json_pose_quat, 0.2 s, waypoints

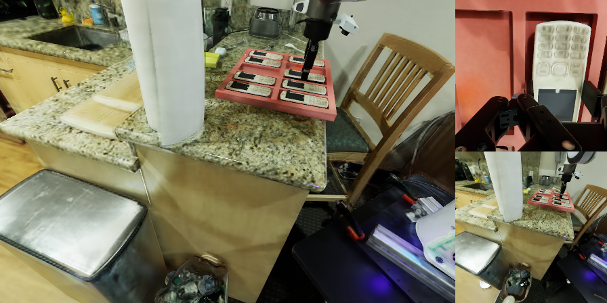R 568 8 36, 0 0 -100, -72 70 0, 55. Camera 31 608 335, 64 -38 -66, -46 -88 6
{"arm": {"position": [0.568, 0.008, 0.036], "rotation": [0.002, -0.388, 0.922, 0.001], "gripper": 0.055}}

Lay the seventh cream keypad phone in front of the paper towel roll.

{"arm": {"position": [0.534, 0.042, 0.073], "rotation": [-0.002, -0.387, 0.922, -0.002], "gripper": 0.014}}
